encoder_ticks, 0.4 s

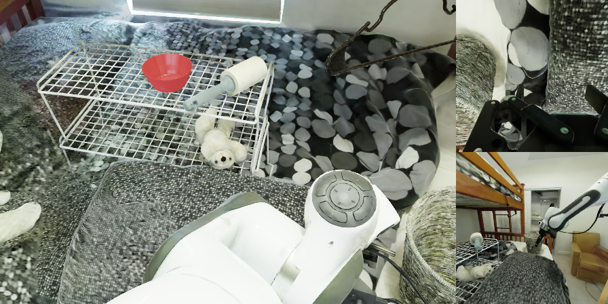R joints 16 -10 7 -142 7 156 -20, 508 213 247, 33 18 -93, -59 81 -6, 88. Camera 150 -3 900, 37 59 -71, 84 -54 -1
2226,1933,2127,429,2125,3823,1822,88

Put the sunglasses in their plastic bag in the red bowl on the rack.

2245,2023,2159,473,2103,3948,1819,88
